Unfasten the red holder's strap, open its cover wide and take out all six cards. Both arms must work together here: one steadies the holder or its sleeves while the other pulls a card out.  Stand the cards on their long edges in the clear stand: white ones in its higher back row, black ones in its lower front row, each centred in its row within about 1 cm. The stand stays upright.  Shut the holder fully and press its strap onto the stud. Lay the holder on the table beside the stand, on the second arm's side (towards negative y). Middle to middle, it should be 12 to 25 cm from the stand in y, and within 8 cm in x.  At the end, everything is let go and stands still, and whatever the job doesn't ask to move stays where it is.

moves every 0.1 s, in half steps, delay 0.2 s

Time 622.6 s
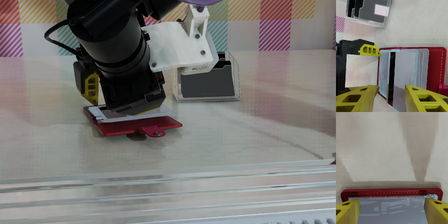C517 R480550415502600505592496538069 L490532388515556581533575442030

R503448494494496497512 L488510472477470477500
R501446492494496499500 L488510470477470477500
R506450483492496497500 L494512471479468475510
R512458471490496497500 L500514470484466473510
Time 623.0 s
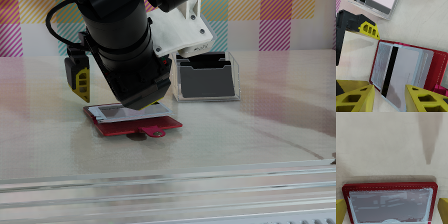C517 R481547414503600504592496538092 L489531387509561579552565444030

R515460464488496496500 L502520470486464474506
R512458459490496497500 L502526472487462476500
R512458457490496499500 L498534473489462480500
R516460456492498499500 L493536475488460482500
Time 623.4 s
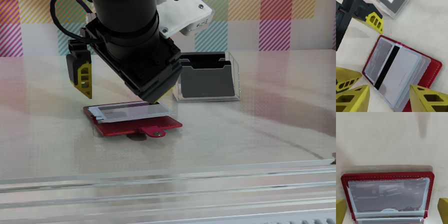C517 R483546412506600499592495538092 L491529385506563578572551453040

R515460452492496499500 L491534475490460484500
R511452451494496501500 L493532477492458485500
R501442464497496506500 L491532475492460485500
R498440473499498508500 L489530474492458485500
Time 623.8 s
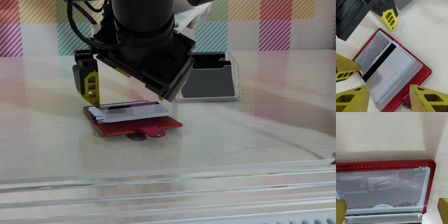C517 R486549408510599495592493538092 L493530383501564576585539466040

R497440481501498508500 L486530474492458485500
R496444483501498506500 L487532474490460486500
R496446483501496506500 L486534472490460486500
R496446485501496506500 L486536470488460488500
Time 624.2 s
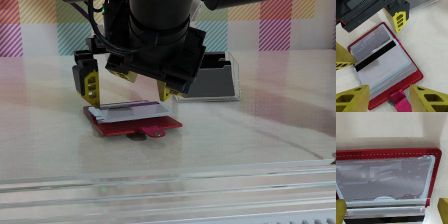C517 R486549406510599493592493538092 L495530382494565575597523488040

R496450485501496506500 L489542466490460488500
R495462489 L491548464493458491500
R497480495 L489552464495460493500
R498496502 L485550466494464497500
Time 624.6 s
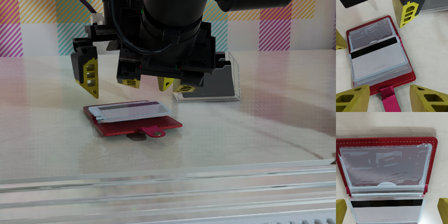C517 R486543404508599494592495539092 L497531380490567573599510505040

R495500503 L480544469494468499500
R495502505 L480542471496470501500
R495502505 L482542469495472503500
R497504504 L482544469495474505500
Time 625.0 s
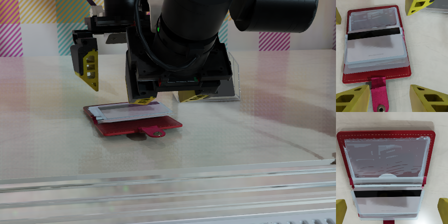C517 R486541403507600494592496539092 L499534378483568571597497525040

R497506504 L478540471493480509500
R500506502 L473534474492488513500
R500506502 L471530478492494517500
R500506502 L473528478491500521500
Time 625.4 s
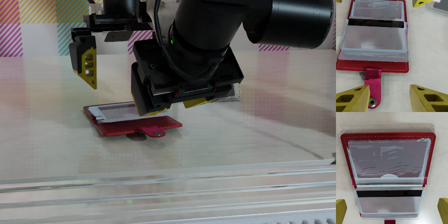C517 R486541404507600494592496539092 L501536377480569570592489537040

R500506502 L473528478491502523500
R500506502 L473528478491502523500
R500506502 L476524483491502519500
R500506502 L483514490494502513500
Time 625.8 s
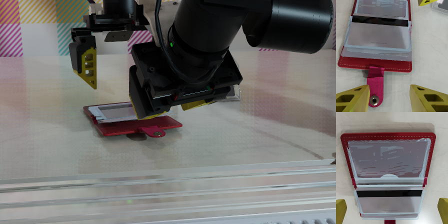C517 R486541404507600494592496539092 L500537376478569569592491538040

R500506502 L489506494497500508500
R500506500 L492504497
R500506500 L496502499
R500506500
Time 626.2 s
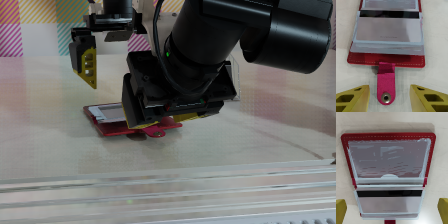C517 R486541404507600494592496539092 L498540374474569567593499538040

R500506500
R500506500
R500506500
R500504500
hold
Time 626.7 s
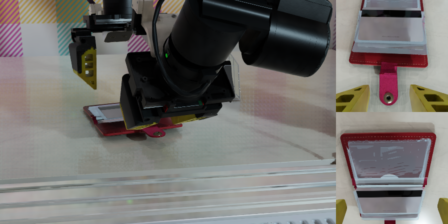C517 R486541404507600494592496539092 L497540374474569567593499537040

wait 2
R500506502 L497510504
R498508502 L495518507
R498512502 L494526511
R498512500 L492530513
R500510500 L494530513
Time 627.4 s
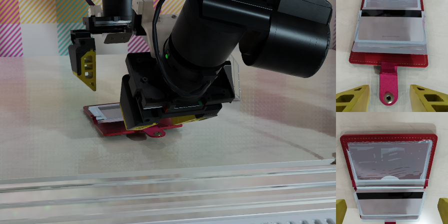C517 R485542404507600494592496539092 L497541374473569567593499537040

R500510498 L496526516
R500512498498502498500 L498524516
R502514498 L498520514
R502516498 L496516512
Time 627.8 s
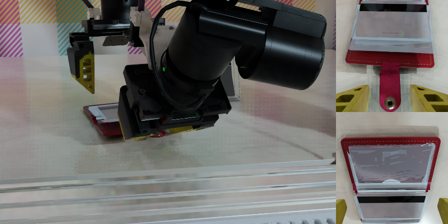C517 R485543404507600494592496539092 L497543375473569567593499538040

R500512500 L497512510500502500460
R498510500 L497510510500502500460
R498508500 L497508510500502500482
R500508498 L497508510502502500482
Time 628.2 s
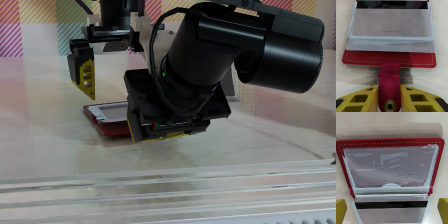C517 R485545404508599493592495539092 L497545375474570567593499538019

R502504498 L497506508502502500482
R502504498 L499504506
R503504496 L499502504
R503504496
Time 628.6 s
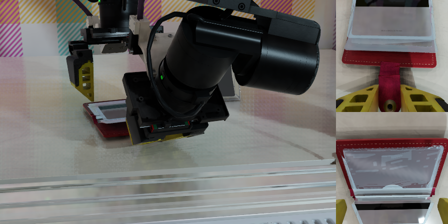C517 R484545404507600494592496539092 L496545376474570567593499537019

R503504496
R505504497
R505504497
R505502497
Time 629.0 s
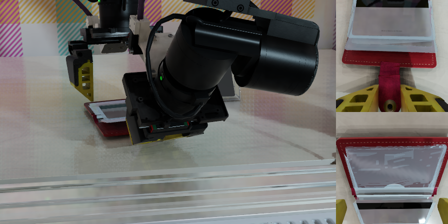C517 R484545404507600494592496539092 L496546376474569568593499536019

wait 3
R501502504
R501506506498502500500
R501510506
R499512504
R499512506
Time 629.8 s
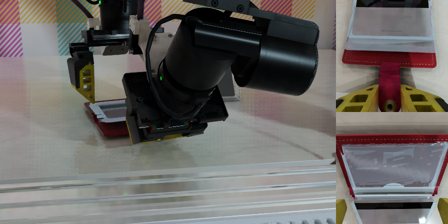C517 R485546404508599493592496539092 L496546376474569568593499536019

R499512506
R501510504
R501508504
R501506504
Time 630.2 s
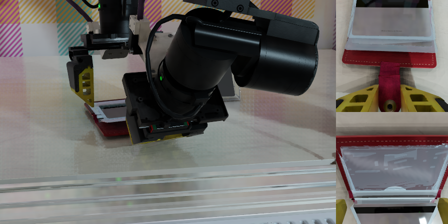C517 R485547404508599492592496539092 L496546376474569568593499536019

R501504504
R501504504
R501504504
R501504504
R501502504
hold
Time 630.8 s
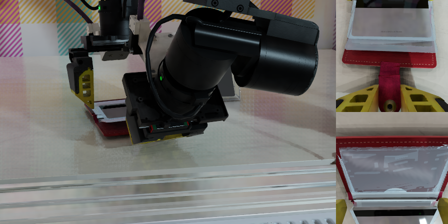C517 R485548404508599492592496539092 L496546376474569568593499536019

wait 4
R500498502
R499498504
R499498504500500500488
R500498502500500500488
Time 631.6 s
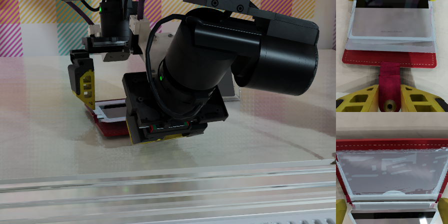C517 R485548404508599492592496539092 L496546376474569568593499536019

R498498502500500500493
hold
hold
hold
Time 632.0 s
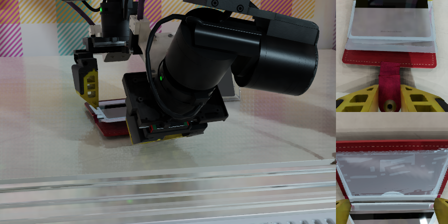C517 R485548405508599492592496538084 L496546376474569568593499536019

R498496502502500500506
R498496502
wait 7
R495496505 L500500498
R494496511 L501500496
R492494517 L503498494
R491496521502498502500 L503498492
R490496525 L505496491
R490496529505500505500 L506496489
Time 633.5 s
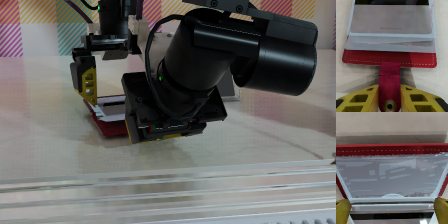C517 R484548406509599492592495539084 L496546377474568568593499537019

R489496537505502505500 L508496485
R486496544507502505500 L508496483
R483496552509502507500 L509496481
R482496558513502508500 L509496479
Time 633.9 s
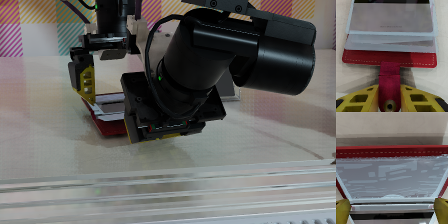C517 R484547406511599489592495540084 L496546377473568568592498538019

R481494564517502508500 L511496477
R482494558515502508500 L512496475
R485498548513500506500 L514496476
R488500541510500503500 L514496476
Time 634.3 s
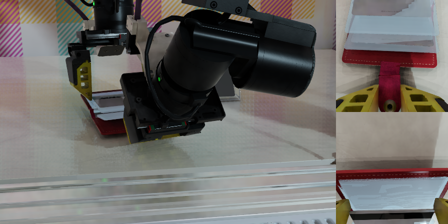C517 R482547411508599491592496538084 L495546377473568568593499538019

R491500537510500503500 L515496478
R493498535508500503500 L515496478
R496498532508500503500 L515496478
R496498526506498501500 L515496478
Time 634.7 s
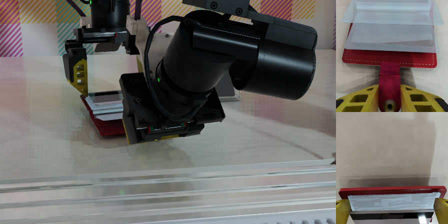C517 R479546415506600494592496538084 L495546376473568568593499538019

R501502518 L513496482
R506506513 L505496491
R513512508 L500496498
R513512508 L500496498
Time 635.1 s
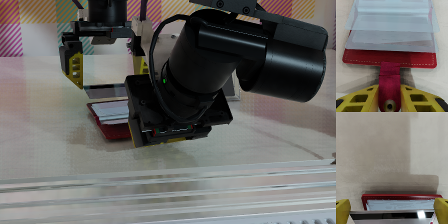C517 R477545418503600496593498538084 L497546374475569568593499536019

R513510508 L500496498
R511508508 L498496500
R510506503 L498496500
R508502501 L498496502
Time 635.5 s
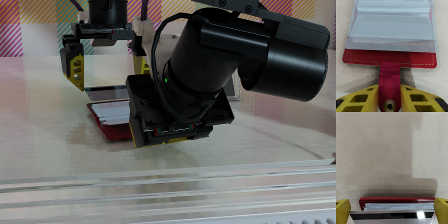C517 R478546418504600496592497539084 L498546373474569567593499537019

R506502499 L498496502
R505500497 L498496502
R505500497 L498496502
R505500497 L498496502
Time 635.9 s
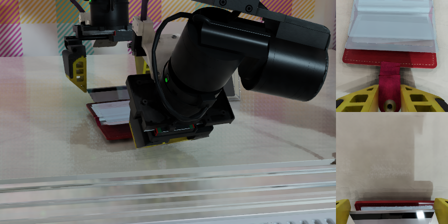C517 R479546419506600497592496539084 L497545373474569567593499537019

R503500496 L498496502
R503502496 L498496502
R503500496 L500496502
L500496502
L498496502
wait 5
R500488500 L500498502500500500522
R500476500 L500500502500500500522
R498458500 L500498502500500500518
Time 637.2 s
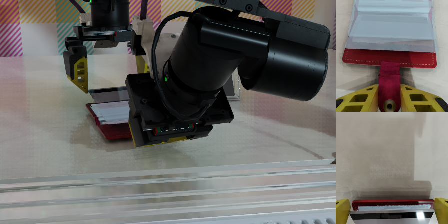C517 R479546419506600496592495539084 L497545373474569567593499537022

R494440503
R489426507509502507500 L502476500
R494428503513502508500 L500454498
R500438500515500506500 L496452499498514498510
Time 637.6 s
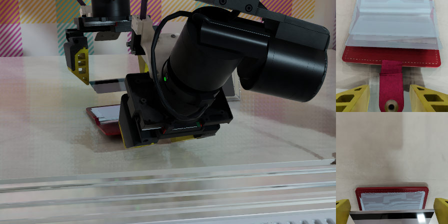C517 R479541419506600497592496539084 L497545373473569567593501537040

R497432504517502510500 L495454503497526494510
R493426505520502513500 L489464505497538494506
R487426506522502515500 L491478507497544495500
R483430506522502517500 L503486510497548494500
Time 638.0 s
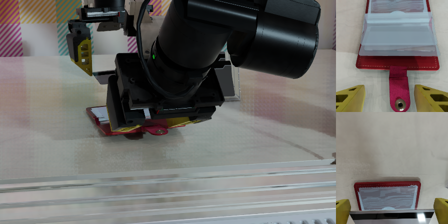C517 R481539419508600499592493539084 L494540373476570567595502532049

R477432505524502519500 L510486512495550491500
R483432520533504523500 L514484514495550489500
R489428533543508526500 L514484514496550487500
R496422546550510529500 L517486510494550487500
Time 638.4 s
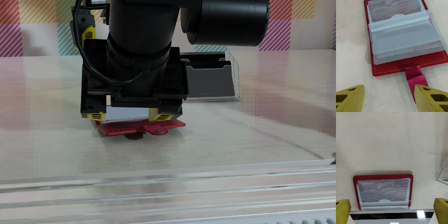C517 R483534419508600505592491539084 L487537373491572569600505507050

R490416557556512534500 L519486507492552487500
R487416565560512537500 L521484507492552487500
R488418569560512537500 L521484507492552485500
R490418571560514537500 L531486510490556486510
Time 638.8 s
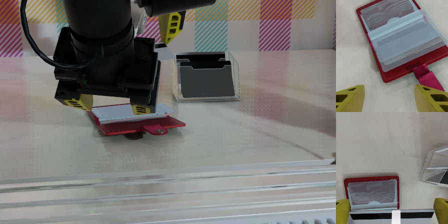C517 R488529422505598520593489535084 L483535374503574567599506488050

R488414573561514537500 L540486514490558486510
R492414570562514535500 L548484515488562488506
R498412570560514535500 L550482515488564488500
R504412571560514533500 L553480513490566486500
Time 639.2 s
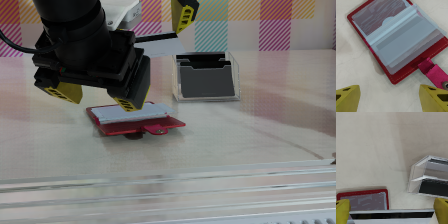C517 R492525428499591542595488530084 L480534376517580558593505465059

R508408572560514533500 L553478513490566484500
R510406572560514531500 L555474514490566482500
R510404570560514531500 L556470516491568481500
R512402570560514531500 L560462518493568479500
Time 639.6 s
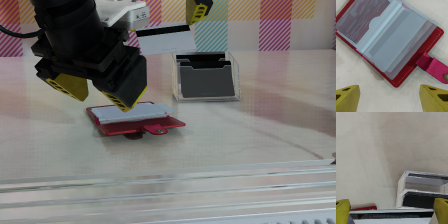C517 R498522434497581558597487522084 L480535379526586543582503443060

R515402569562512531500 L564456521493568479500
R526410574557510528500 L560462518493568481500
R536416578553510528500 L552470515490570484500
R537420580549508527500 L545476510490566486500
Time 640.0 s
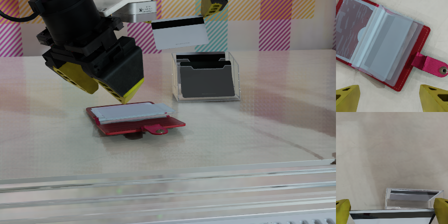C517 R504519440497569573598487516084 L482532383537588530566497425060

R532422573545506526500 L543476510492560485500
R519420563541502524500 L541476508494554485500
R500428544537500523500 L538478503498540484500
R486438528531498523500 L536480503501528482500
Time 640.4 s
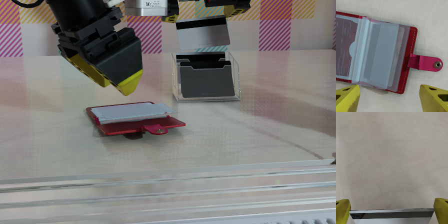C517 R514519448499561579599488511084 L483531385541590513546492412060

R479446517527498522500 L534482505501518482500
R477442517525498522500 L533480509502514482500
R478442515525500522500 L533480513502510482500
R478444515523500521500 L534480515505508480500
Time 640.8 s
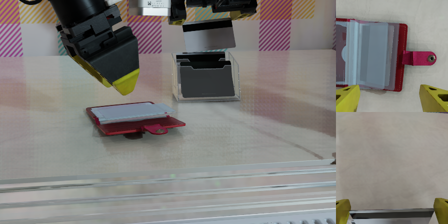C517 R515520449498558582599488511084 L483531384541591508539490408060

R480450513522500519500 L532482515504506482500
R482452514522500519500 L527486512504506484500
R482456514522502519500 L520488513504504488500
R480452513522502519500 L515492510503502492500
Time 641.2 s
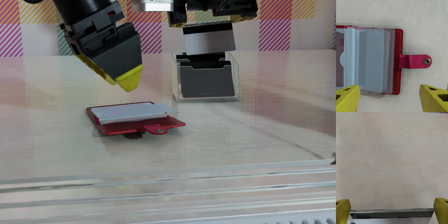C517 R516521449497557582599489511084 L485530385545589507536488407060

R478448515522500519500 L507496507
R478446515520500519500
R478446515520500519500
R478446515520500517500
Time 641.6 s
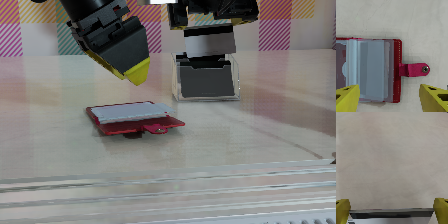C517 R516522449497556583599490510084 L487529386550586507534488407060

R478446515520500517500
R480450513518500517500
R484456510514500514500
R489464509510500512500
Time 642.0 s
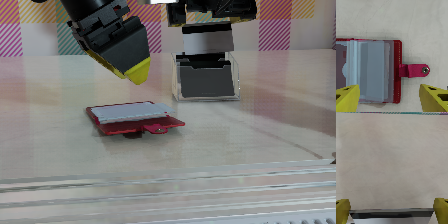C517 R515520450496553584599492510084 L487529386550586507534488407060

R493474505507500507500
R495488503
R498496502
hold
